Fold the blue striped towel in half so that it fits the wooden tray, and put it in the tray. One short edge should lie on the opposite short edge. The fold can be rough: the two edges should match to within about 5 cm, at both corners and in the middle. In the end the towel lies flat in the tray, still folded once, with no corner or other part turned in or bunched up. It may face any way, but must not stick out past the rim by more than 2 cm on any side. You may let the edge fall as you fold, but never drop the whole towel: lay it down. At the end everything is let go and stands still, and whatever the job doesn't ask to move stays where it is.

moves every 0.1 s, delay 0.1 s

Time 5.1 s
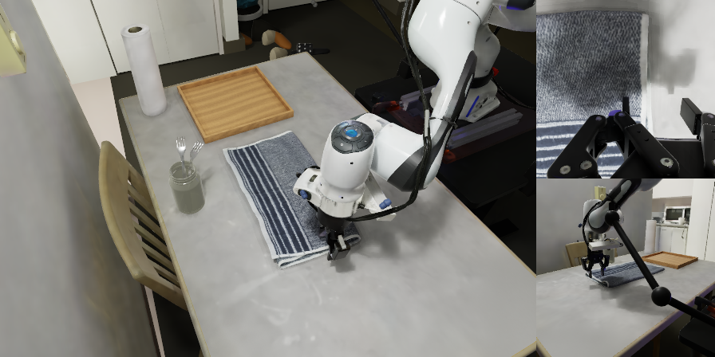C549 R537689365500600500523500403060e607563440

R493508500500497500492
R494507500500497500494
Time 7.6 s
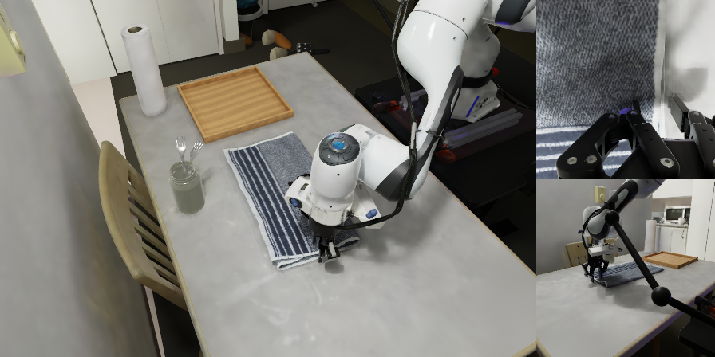C549 R534695365500600501522500403031e604569439

R503502500500499500469
R504503500500499500478
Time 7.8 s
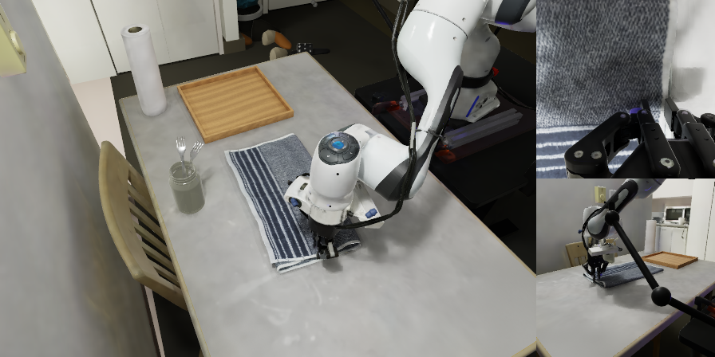C549 R534695365500600500522500402018e604569439

R503505504501499500488
R503505505501499500491
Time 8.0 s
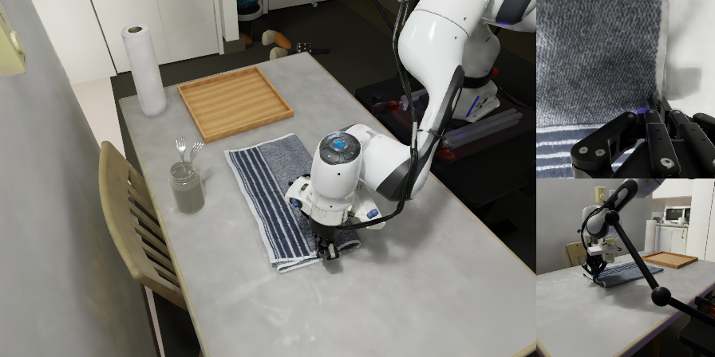C549 R534695364500600500522500402009e604569438

R503505505501499500491
R502504505501499500491
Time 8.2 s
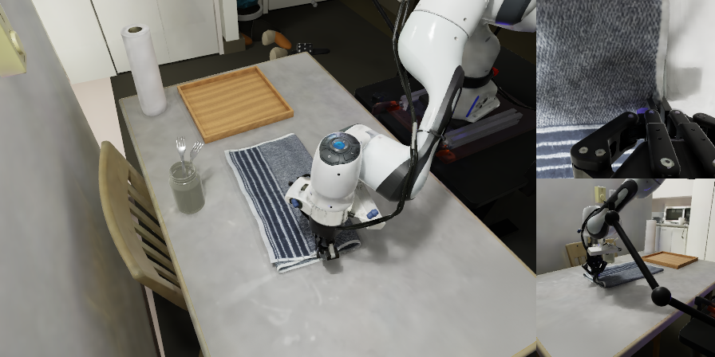C549 R534695364500600500522500402009e604569438

R502504504
R502503504
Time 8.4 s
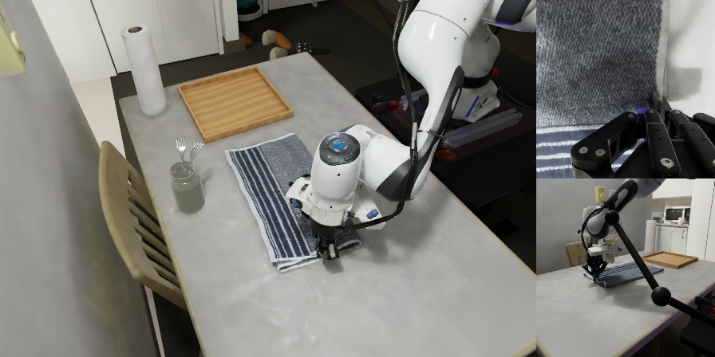C549 R534695364501600500522500402009e604569438

R501503504
R501503503
R500485507501498500491
R498468511500497501491
R496446518500496501491
R494427523500495501491
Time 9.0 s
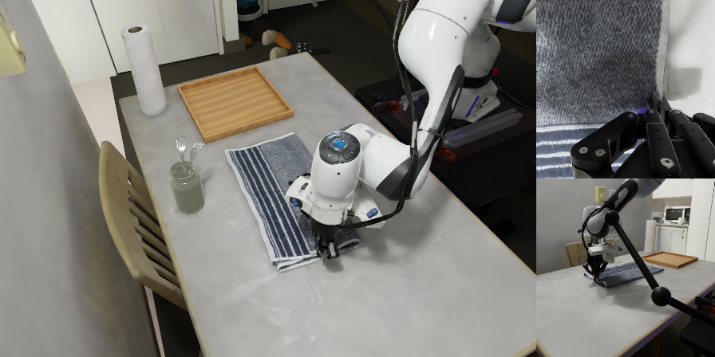C549 R534694365500600500523500403009e605568439

R493414528500495501491
R496430523500496500491
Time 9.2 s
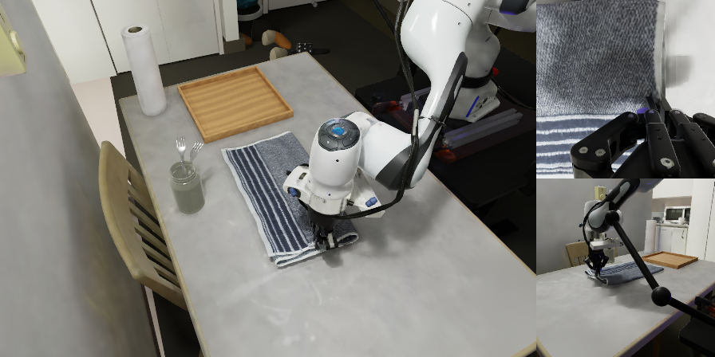C549 R532686367500600500524500403009e606563441

R496431527500496500491
R495435533500495501491
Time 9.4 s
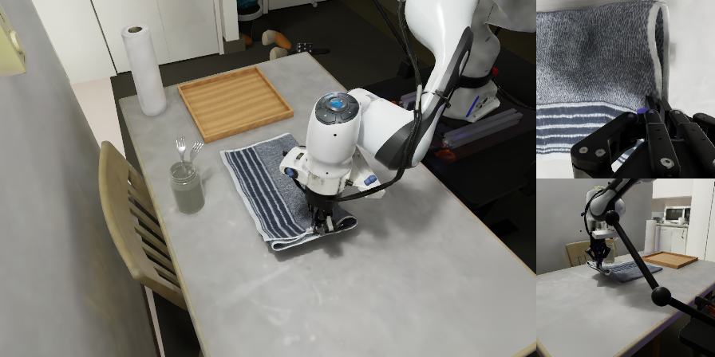C549 R531676370500600500526500403009e607557445

R492432539500495501491
R488429547500495501491
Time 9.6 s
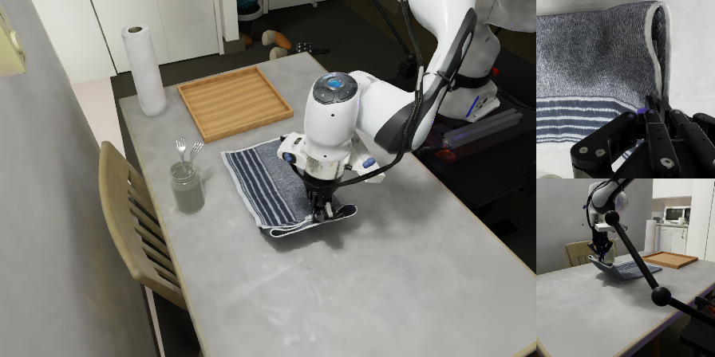C549 R530669374501600500527500404009e608552448

R486427552500495501491
R484431558500494501491
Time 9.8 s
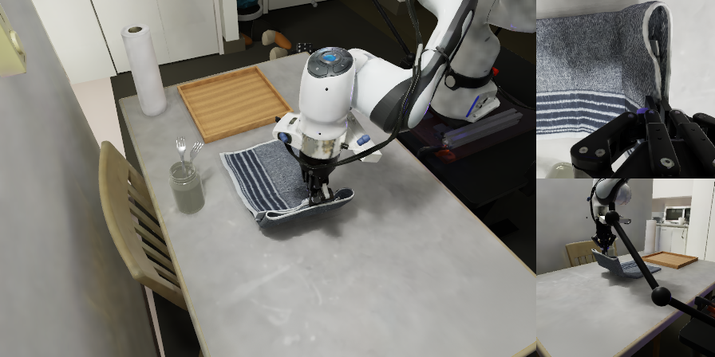C549 R527660380501600500528500404009e610548452

R484437561500494502491
R485449558500494502491
